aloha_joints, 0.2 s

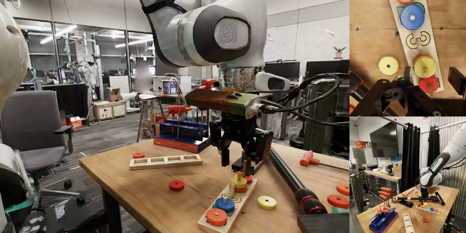R joints 32 2 -39 -147 4 149 -11, 451 -58 65, 0 1 -100, 0 100 1, 53. Camera 65 -308 277, 63 75 -21, 76 -65 -2
[0.561, 0.028, -0.689, -2.564, 0.072, 2.600, -0.195, 0.66]

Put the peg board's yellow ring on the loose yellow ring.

[0.556, 0.131, -0.662, -2.550, 0.194, 2.665, -0.290, 0.66]
